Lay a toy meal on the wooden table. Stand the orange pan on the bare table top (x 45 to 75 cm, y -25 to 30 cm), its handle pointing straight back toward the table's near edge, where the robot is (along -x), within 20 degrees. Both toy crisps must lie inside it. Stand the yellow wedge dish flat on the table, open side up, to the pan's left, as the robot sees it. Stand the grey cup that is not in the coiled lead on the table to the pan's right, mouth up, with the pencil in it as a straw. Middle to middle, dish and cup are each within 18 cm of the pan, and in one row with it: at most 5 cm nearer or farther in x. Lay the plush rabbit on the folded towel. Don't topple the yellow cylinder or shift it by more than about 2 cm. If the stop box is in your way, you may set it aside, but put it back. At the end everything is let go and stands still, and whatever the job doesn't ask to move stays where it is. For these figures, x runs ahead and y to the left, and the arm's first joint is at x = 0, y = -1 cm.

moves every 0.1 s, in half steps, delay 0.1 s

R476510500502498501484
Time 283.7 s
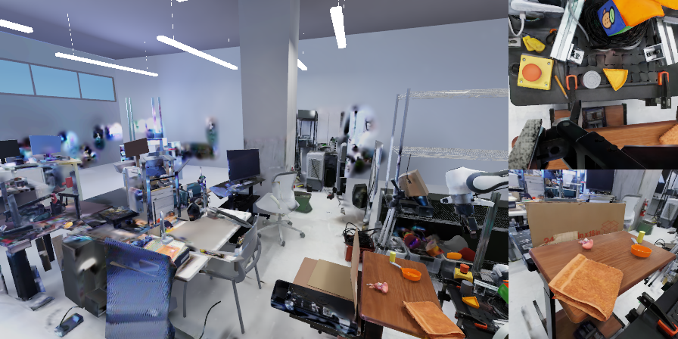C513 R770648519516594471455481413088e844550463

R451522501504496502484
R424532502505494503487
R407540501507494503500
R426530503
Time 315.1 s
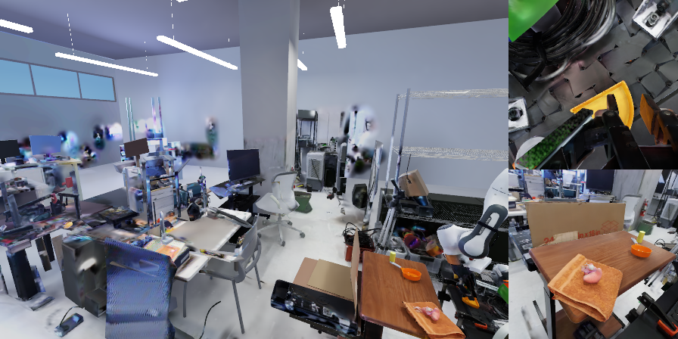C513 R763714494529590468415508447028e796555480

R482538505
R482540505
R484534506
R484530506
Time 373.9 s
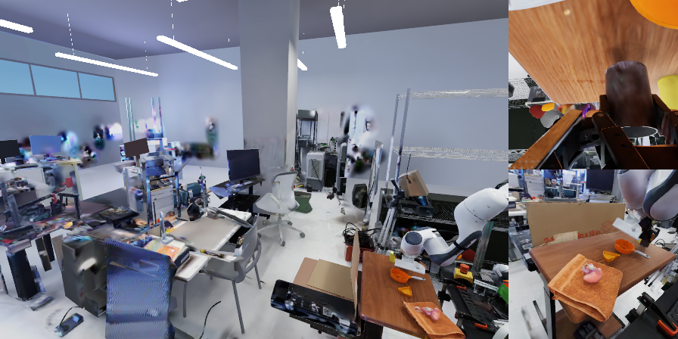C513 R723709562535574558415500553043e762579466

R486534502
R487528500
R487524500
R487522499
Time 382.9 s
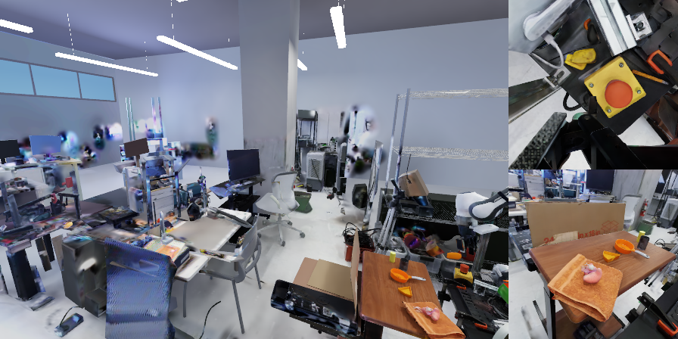C513 R793688542506598482406500466062e838550474

R501496512
R498498508
R498500504
hold
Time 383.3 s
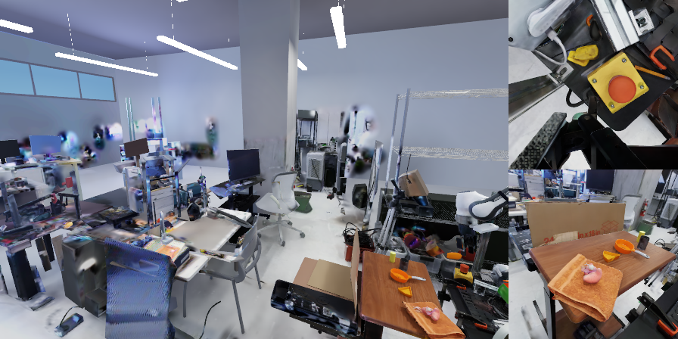C513 R793687544506598483406500467062e839550474

hold
hold
R497526496500506500494
R496552494500512500494
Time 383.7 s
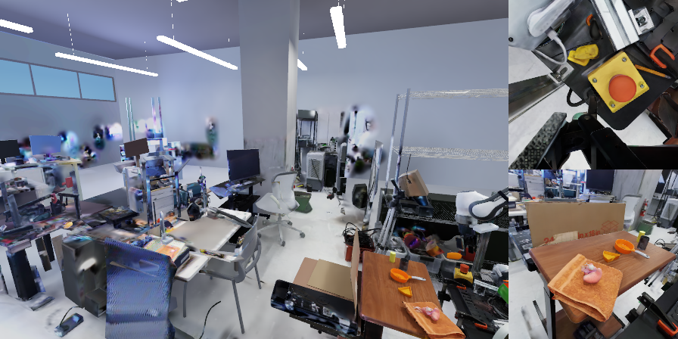C513 R794687544506598483405500468062e838550474

R493576492500518500494
R491590491500520500500
R493582492500518500500
R495574497502512501500
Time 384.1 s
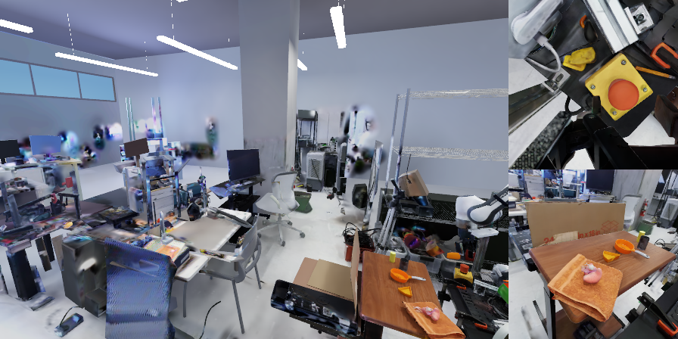C513 R793694543505598483403500475055e833550478

R496562500502508501500
R496554500
R497548501
R498538504
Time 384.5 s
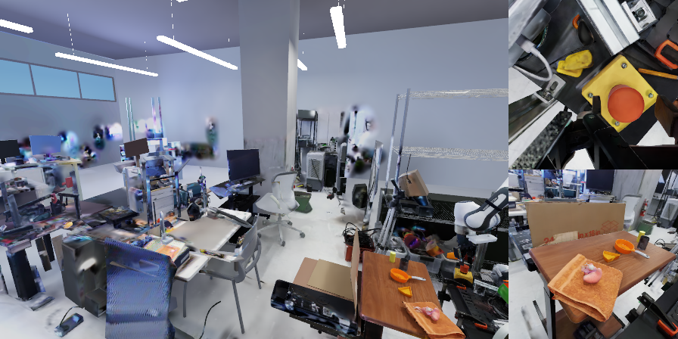C513 R792702542505598482402502480055e824550483

R500532504
R500530504
R499530506
R499530506
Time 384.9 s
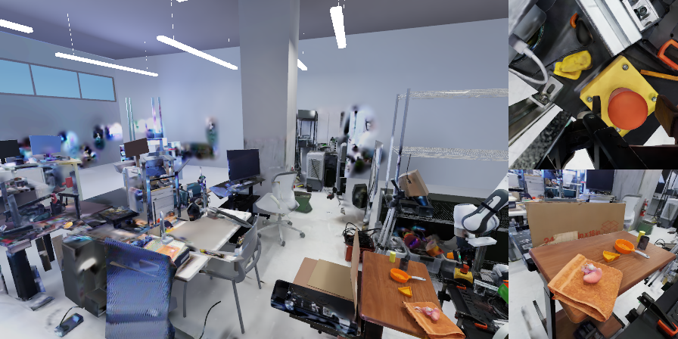C513 R792705542505598482402501480055e820551486

R499530506
R499524506
R499518506
R499512506
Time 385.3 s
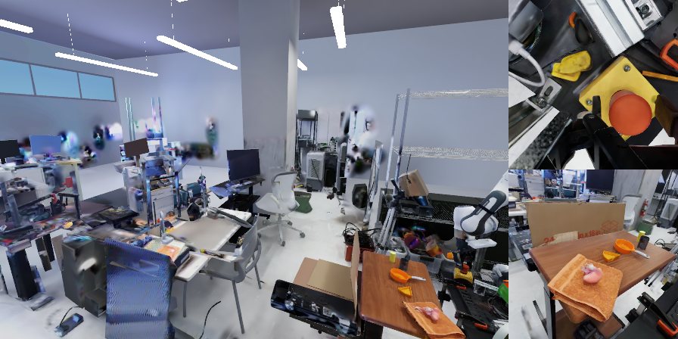C513 R793708541505598481402501480055e817552488

R497510507
R497510507
R497510507
R499508506
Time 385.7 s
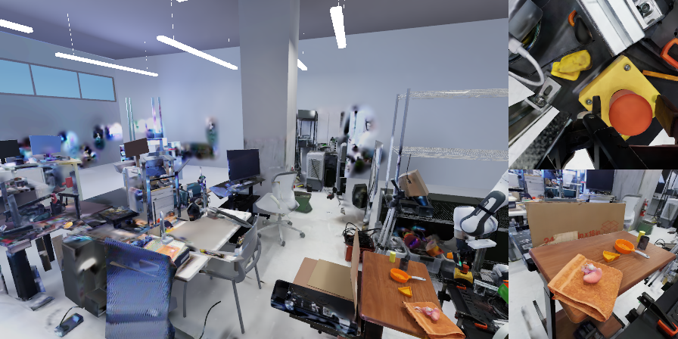C513 R792708542504598482402501480055e816552488

R501506503
R502504501
hold
hold
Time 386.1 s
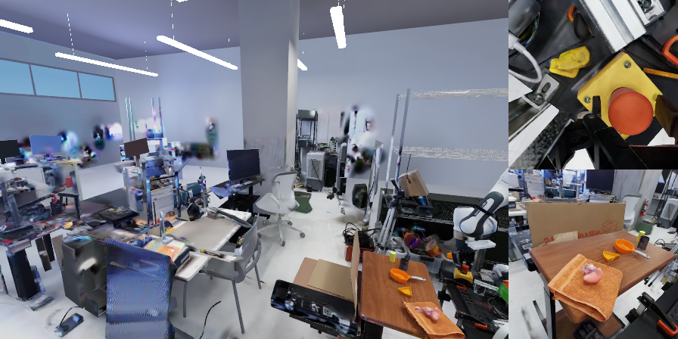C513 R792710542504598483402501479055e815552489

hold
hold
hold
hold
R499498497499502502460
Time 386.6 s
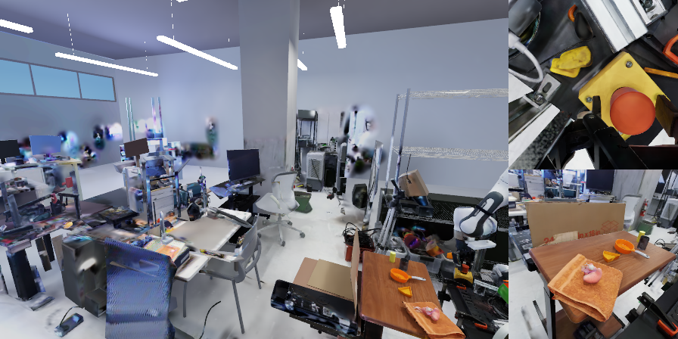C513 R792710543504598483402501479055e815552489

R501498498499502502460
R501498498500502500460
R501498498500500500460
R499498497500500500462
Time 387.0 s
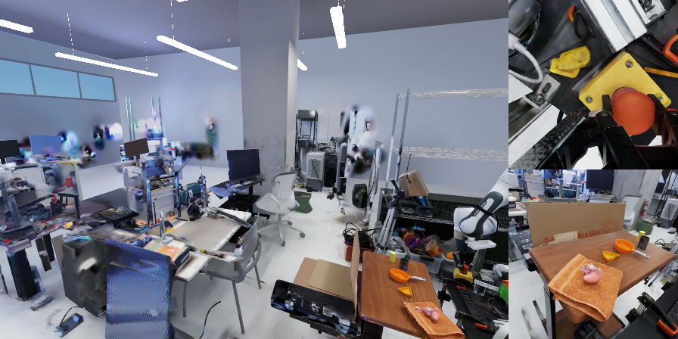C513 R792710543504598483402500480038e815552489

R499498497500500500462
R501498498500500500462
hold
hold
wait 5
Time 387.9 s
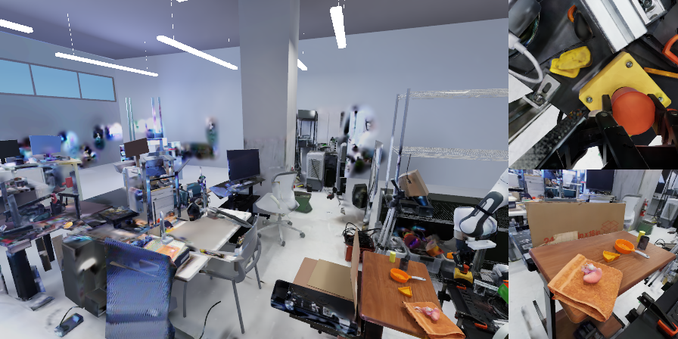C513 R792710542504598483402500480038e815552489

hold
hold
hold
hold
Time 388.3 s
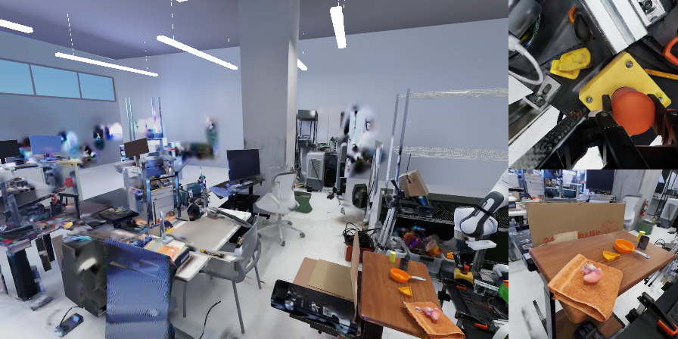C513 R793710542504598483402501479038e815552488

hold
R495478502
R492456503
R481440502
